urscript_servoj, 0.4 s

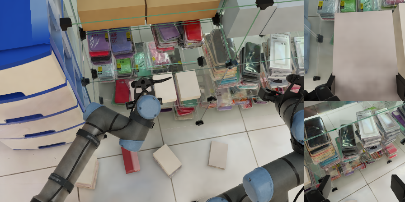R joints -75 -57 -77 -101 64 32, 316 -504 664, 60 -30 -75, -45 -90 0, 88. L joints -125 -96 -88 -65 105 -33, 471 -85 364, 43 0 -90, 0 -100 0, 80. Camera -3 -5 1527, 38 -10 -92, -16 -99 4
servoj([-1.3128, -0.9997, -1.3492, -1.7656, 1.1196, 0.5585]) # right
rq_move(0) # right
servoj([-2.1888, -1.6790, -1.5281, -1.1299, 1.8336, -0.5835]) # left
rq_move(23) # left

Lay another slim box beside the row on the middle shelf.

servoj([-2.1618, -1.7235, -1.5051, -1.1099, 1.8194, -0.5594]) # left
rq_move(53) # left
